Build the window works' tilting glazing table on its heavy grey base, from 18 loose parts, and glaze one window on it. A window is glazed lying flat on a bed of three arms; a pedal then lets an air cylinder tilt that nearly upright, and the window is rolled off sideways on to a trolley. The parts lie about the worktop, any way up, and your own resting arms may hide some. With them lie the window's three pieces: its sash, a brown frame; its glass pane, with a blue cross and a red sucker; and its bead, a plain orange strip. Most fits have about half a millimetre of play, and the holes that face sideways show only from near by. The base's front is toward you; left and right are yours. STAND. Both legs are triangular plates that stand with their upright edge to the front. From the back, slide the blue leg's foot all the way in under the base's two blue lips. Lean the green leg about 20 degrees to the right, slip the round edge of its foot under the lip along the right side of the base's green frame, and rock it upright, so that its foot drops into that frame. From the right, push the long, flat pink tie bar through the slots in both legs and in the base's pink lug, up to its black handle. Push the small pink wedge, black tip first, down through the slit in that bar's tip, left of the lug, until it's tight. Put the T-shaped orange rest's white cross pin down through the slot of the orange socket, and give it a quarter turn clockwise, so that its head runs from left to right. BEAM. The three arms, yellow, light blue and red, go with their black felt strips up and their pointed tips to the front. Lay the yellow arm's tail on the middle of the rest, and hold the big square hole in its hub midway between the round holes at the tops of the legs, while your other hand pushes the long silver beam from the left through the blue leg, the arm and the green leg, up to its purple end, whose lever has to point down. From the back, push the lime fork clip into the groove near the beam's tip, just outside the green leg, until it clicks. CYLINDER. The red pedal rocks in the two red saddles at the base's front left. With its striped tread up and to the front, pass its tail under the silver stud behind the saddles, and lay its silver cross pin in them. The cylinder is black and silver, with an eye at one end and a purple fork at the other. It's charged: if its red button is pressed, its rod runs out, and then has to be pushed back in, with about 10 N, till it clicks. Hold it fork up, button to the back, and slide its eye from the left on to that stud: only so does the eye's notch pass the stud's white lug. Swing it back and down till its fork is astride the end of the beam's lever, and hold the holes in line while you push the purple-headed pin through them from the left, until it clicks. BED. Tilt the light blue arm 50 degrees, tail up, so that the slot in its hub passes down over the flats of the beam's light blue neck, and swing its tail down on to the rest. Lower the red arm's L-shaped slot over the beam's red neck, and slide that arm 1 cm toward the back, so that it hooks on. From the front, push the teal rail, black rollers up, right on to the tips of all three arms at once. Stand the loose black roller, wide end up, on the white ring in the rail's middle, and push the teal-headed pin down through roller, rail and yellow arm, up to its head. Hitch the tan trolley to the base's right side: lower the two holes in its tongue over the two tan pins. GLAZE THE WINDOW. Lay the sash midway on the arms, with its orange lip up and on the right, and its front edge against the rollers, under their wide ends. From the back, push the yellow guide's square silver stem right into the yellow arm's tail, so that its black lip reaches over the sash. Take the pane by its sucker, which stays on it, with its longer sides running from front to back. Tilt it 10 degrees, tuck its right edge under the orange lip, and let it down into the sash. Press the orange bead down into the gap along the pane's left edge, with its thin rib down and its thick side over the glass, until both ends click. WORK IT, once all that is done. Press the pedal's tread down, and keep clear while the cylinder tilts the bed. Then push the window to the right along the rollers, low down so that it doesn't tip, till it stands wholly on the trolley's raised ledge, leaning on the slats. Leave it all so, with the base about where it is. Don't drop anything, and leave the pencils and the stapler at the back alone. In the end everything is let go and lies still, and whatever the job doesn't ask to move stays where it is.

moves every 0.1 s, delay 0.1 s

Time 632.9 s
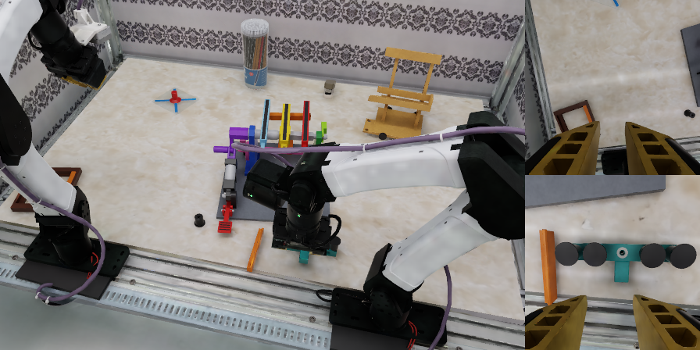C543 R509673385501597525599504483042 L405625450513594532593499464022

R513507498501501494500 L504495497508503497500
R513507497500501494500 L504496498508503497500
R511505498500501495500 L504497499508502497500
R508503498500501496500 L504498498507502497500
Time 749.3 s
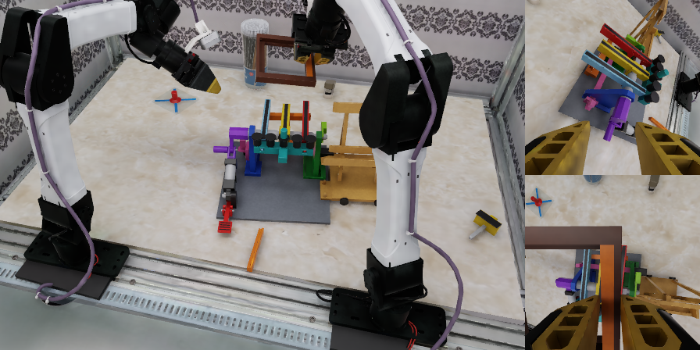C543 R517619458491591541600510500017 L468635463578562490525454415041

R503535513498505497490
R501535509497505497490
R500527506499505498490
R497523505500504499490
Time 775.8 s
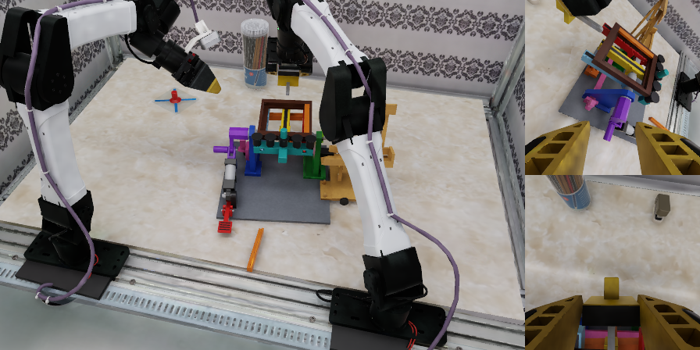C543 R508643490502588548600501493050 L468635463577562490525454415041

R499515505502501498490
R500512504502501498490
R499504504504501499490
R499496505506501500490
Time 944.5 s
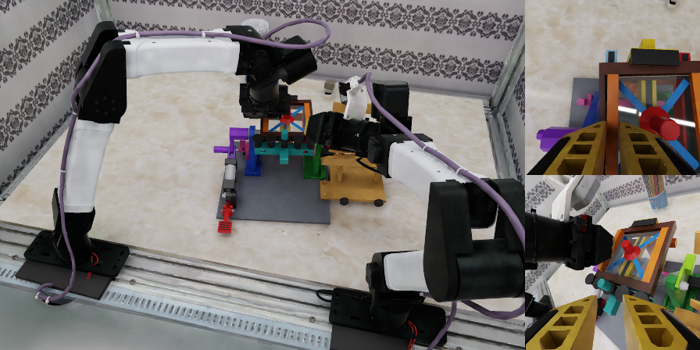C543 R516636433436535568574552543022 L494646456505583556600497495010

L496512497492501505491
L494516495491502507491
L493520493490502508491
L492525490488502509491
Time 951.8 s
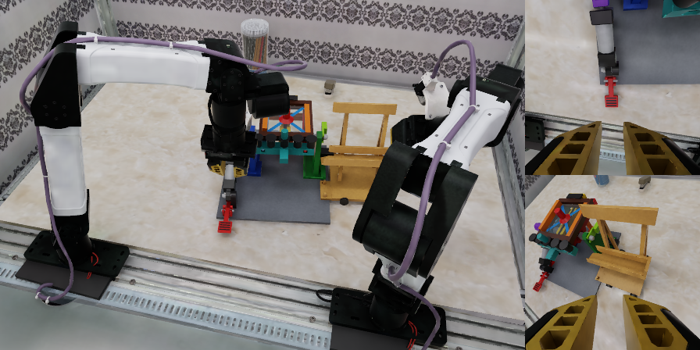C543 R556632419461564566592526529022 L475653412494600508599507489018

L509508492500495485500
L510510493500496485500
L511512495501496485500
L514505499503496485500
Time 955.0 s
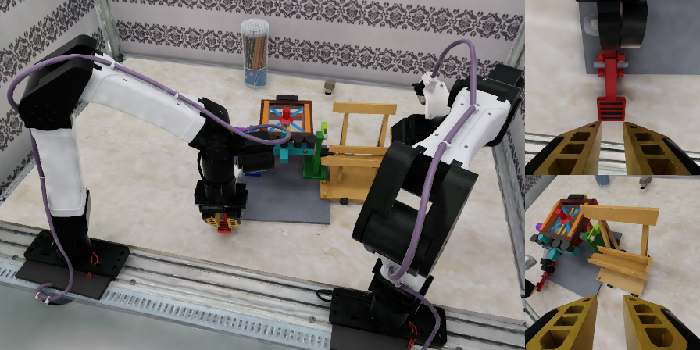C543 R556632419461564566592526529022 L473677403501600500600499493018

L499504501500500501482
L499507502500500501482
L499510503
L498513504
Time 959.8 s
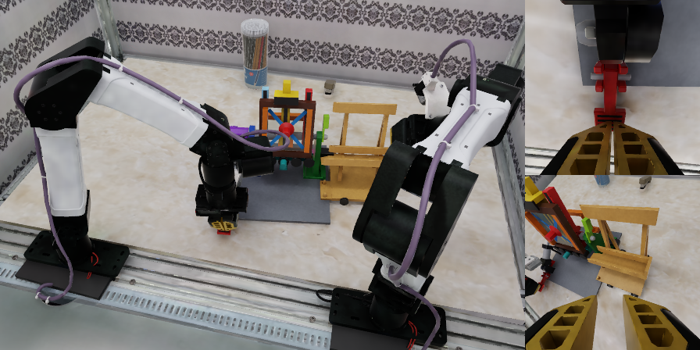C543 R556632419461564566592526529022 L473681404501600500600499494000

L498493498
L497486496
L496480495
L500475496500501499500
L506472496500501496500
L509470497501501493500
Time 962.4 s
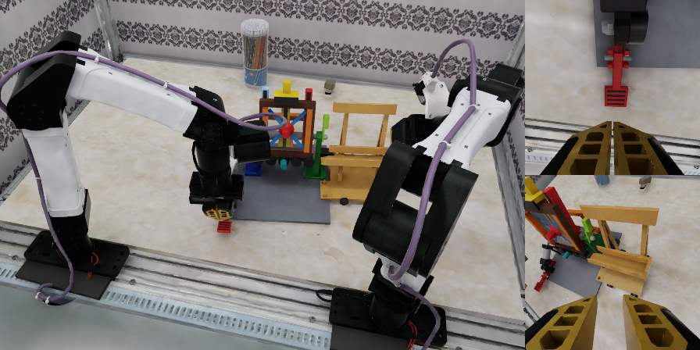C543 R556632419461564566592526529022 L471671403501600499600499494000

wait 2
R502500499497501499500 L498495503502502499500
R504500498494503497500 L498489506504504497500
R509500494488507494500 L502487513508508493500
R512501489483511492500 L506487520513513490500
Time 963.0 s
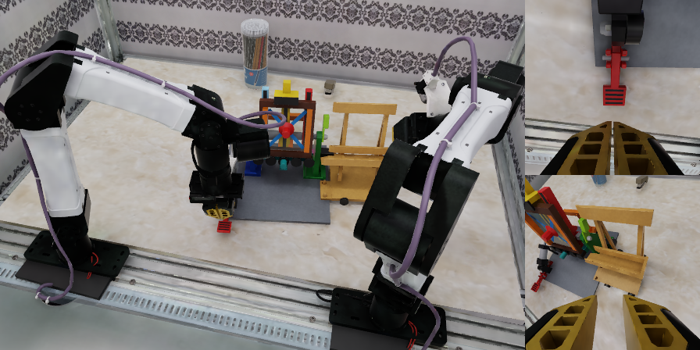C543 R558631419465567565594523526022 L472668403505600500600495493000

R514502484479514490500 L512492527517515489500
R516503479476516490500 L517496530520516488500
R516502479477515490500 L521496533522516487500
R515500479480514491500 L523494535524515486500
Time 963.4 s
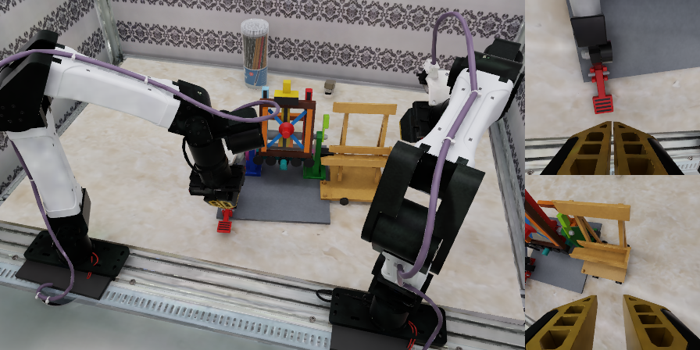C543 R562629418480578559598515514022 L475666407516598510597486479000

R511500480483512492500 L524490538526514485500
R509499481486510493500 L525488540527513484500
R507499483488509494500 L524486541529511485500
R507500485489508495500 L524483542530510485500
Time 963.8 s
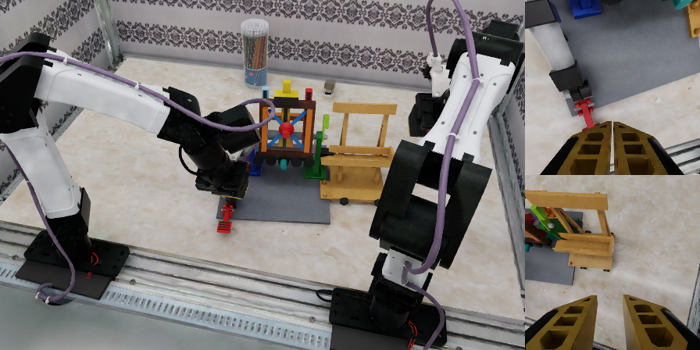C543 R567626415495586551600505502022 L481665416533590527590479461000

R505501486490507496500 L522479542531508486500
R504501487491506497500 L520476543532507486500
R503501488492505497500 L517473543533505486500
R502501488493504498500 L515471542533503487500
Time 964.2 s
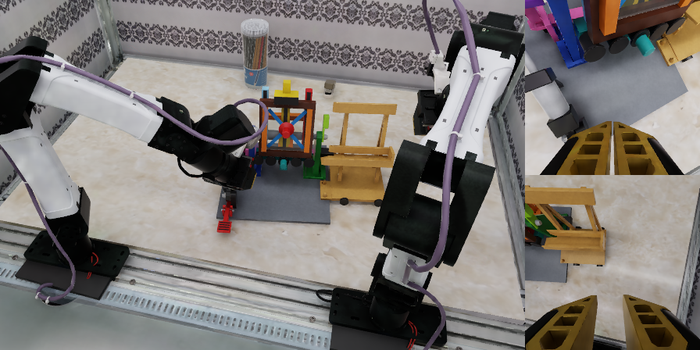C543 R568625414500588548600501497022 L485664423545579542584480449000

R501502489494503499500 L511468541533501487500
R500503490494502500500 L509466540533499487500
R499503491495502500500 L503469537530497489500
R499503492495501500500 L500472534527496490500
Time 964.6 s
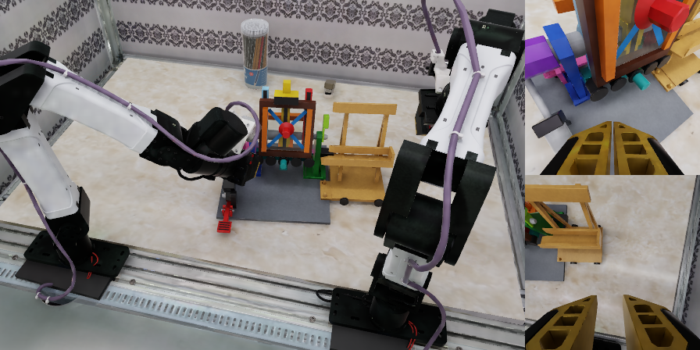C543 R569625413502589546600500495022 L488660432554560559579488440000

R498503492495501500500 L498476529523495491500
R498503492496501500500 L496480526521495493500
R498502494496501500500 L496484523518495494500
R499502495 L495489522516494495500
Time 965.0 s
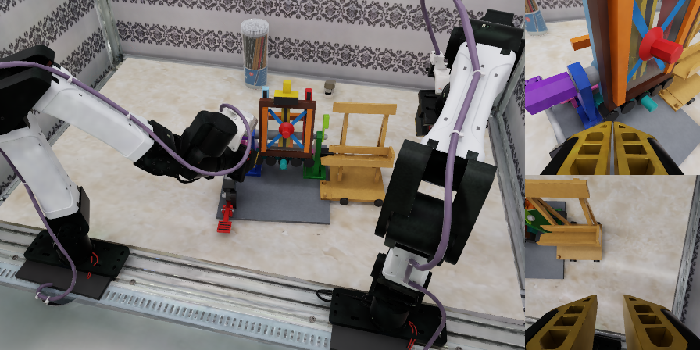C543 R569625412503590543600500495022 L487656437556546569579494439000

R499501497 L495495520513494497500
L495501518511494498500
L495501515509495499500
L495502514507495499500
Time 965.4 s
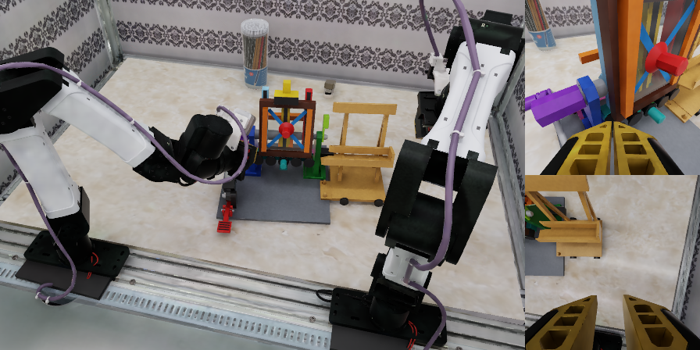C543 R568626411503591542600500494022 L487656439556539573580497440000

L496503513506496499500
L496505513506496500500
L495506511505496501500
L495503510504496500500
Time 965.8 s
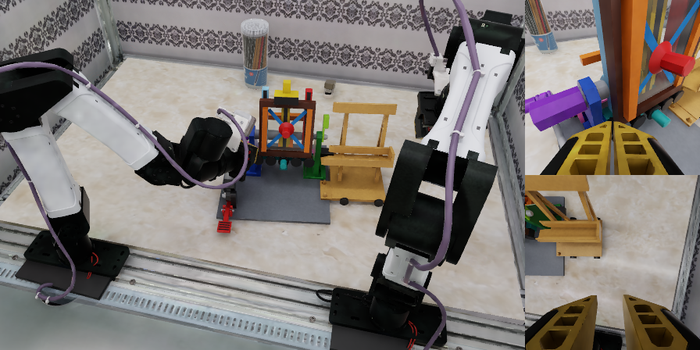C543 R568626411503591542600500494022 L487657440556537574580498440000

L494501510504496500500
L494501510504496500500
L494502509504496500500
L494502509504496501500
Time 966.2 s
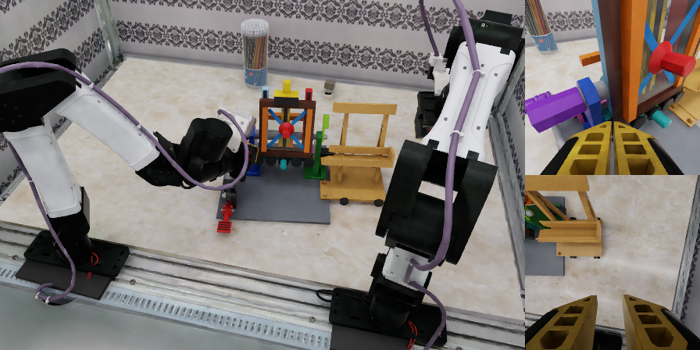C543 R568626411503591542600500494022 L487657441556536575581498441000

L495502508503497501500
L497499505502498500500
L499498502
hold
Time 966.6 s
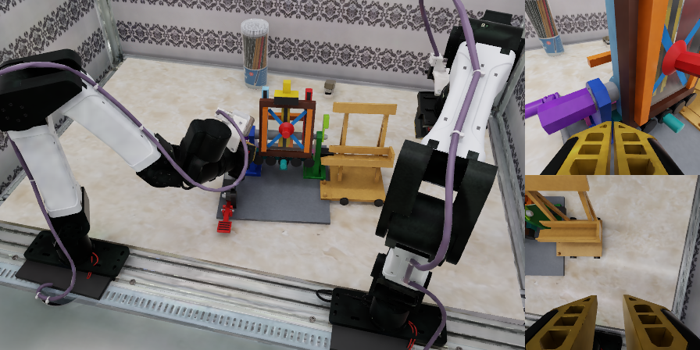C543 R568626411503591542600500494022 L486657443553534577582500443000

hold
hold
L500502499
L500502499
L500502499
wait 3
L505501499
L509501499
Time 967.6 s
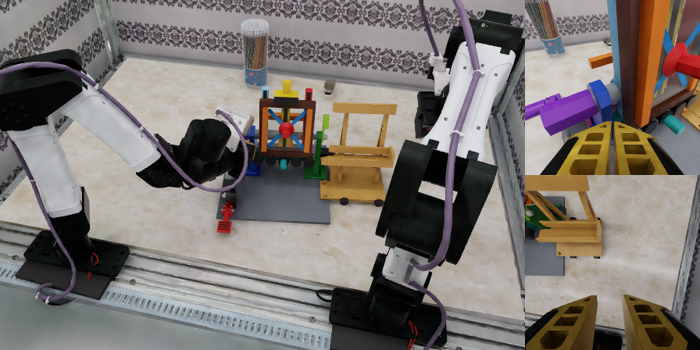C543 R568626411503591542600500494022 L486657443553534577582500443000

L513500499
L516495500
L520489500501500497500
L522488499501500497500
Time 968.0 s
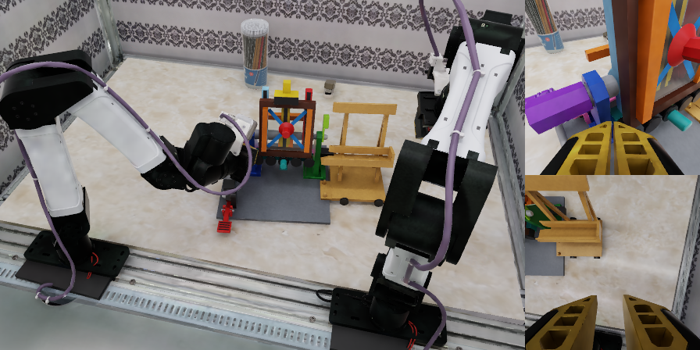C543 R568626411503591542600500494022 L488660443552536577582502443000

L523489498
L524490497
L524492497
L522493497
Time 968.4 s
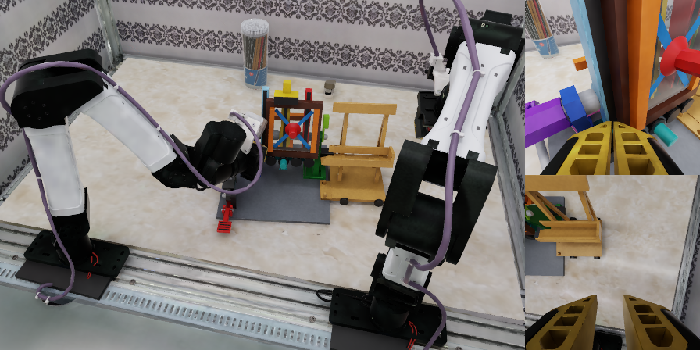C543 R568626411503591542600500494022 L493659443553535577582501443000

L516495497
L514495497
L514495497
L516494497499500498500
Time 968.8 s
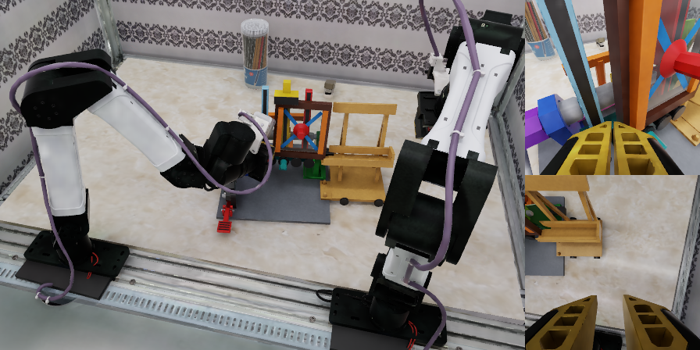C543 R568626411503591542600500494022 L497658443553535578582502443000

L514494497
L514494496
L515494496
L515494496
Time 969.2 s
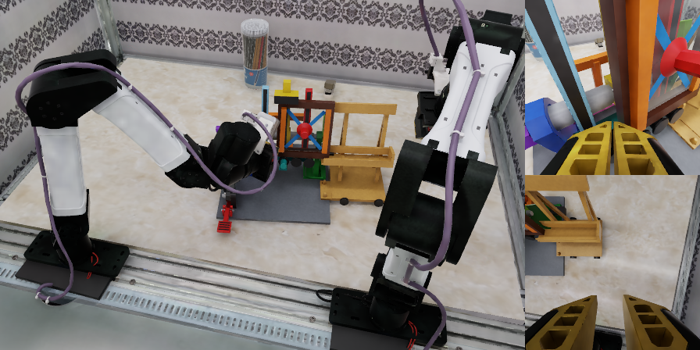C543 R568626411503591542600500494022 L499659443552534578583502444000

L513494496
L509494497
L508494497
L508494497
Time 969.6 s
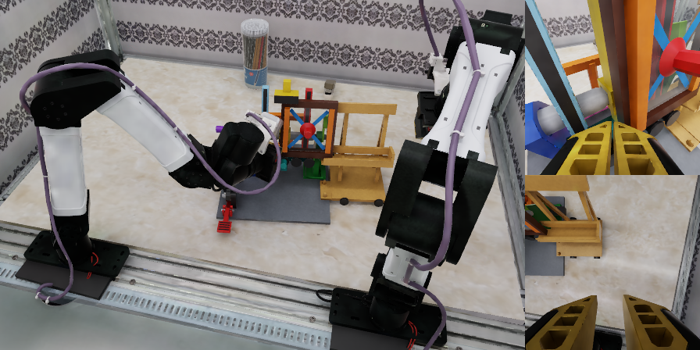C543 R568626411503591542600500494022 L500658443553534578582502443000

L508494497
L507495497
L504497498
hold
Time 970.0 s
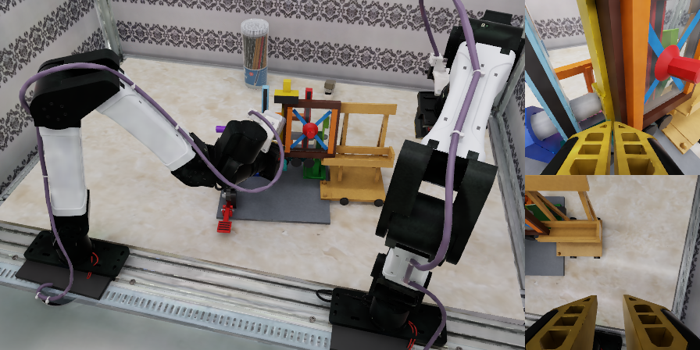C543 R568626411503591542600500494022 L502657442554534577582500443000

hold
hold
L507500499
L514500499
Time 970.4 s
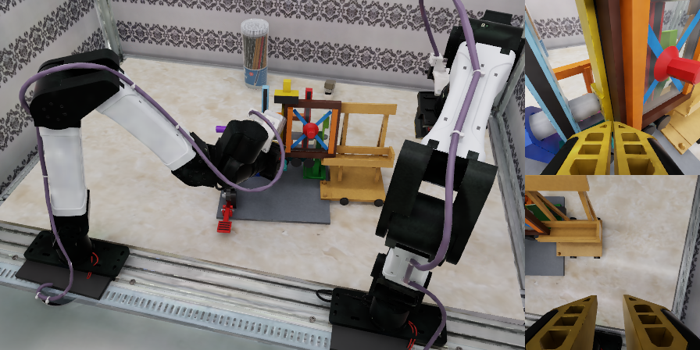C543 R568626411503591542600500494022 L502657442553534577582500443000

L520501499
L520501499
L519502500
L519501500
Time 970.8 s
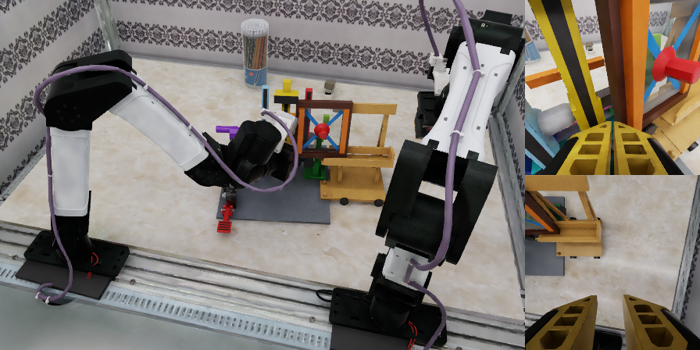C543 R568626411503591542600500494022 L509657442554534577582499443000

L519501500
L518501499
L518502498
L517502499
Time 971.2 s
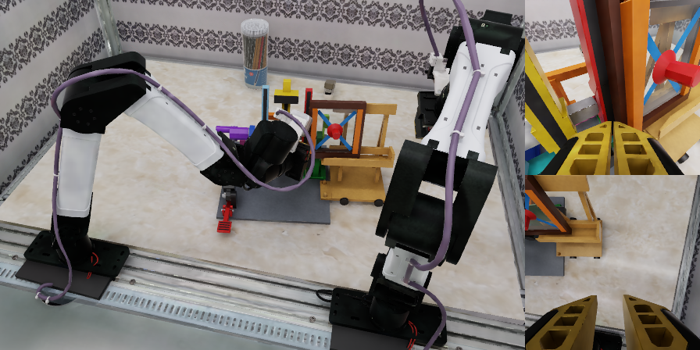C543 R568626411503591542600500494022 L516656442554534577582499443000

L518502499
L518503499
L517503499
L515503499
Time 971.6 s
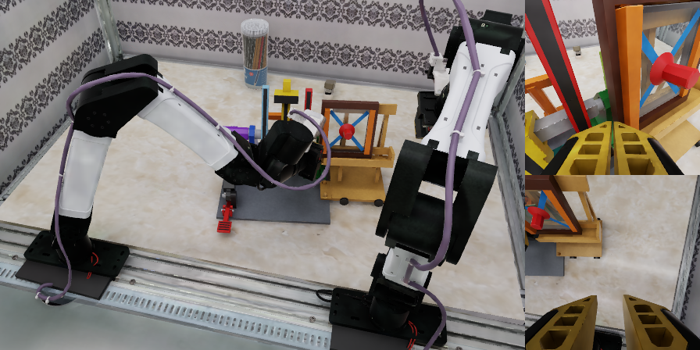C543 R568626411503591542600500494022 L523656441554533577582499443000

L511504499
L509504499
L508504500
L508504500
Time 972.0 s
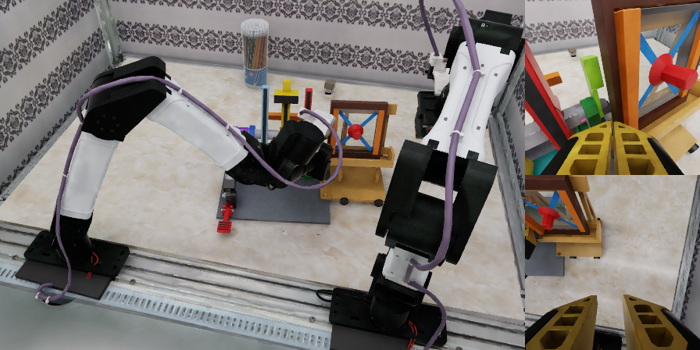C543 R568626411503591542600500494022 L527656441554533578582499443000

L506504500
L506505499
L507505499499501501500
L506505499
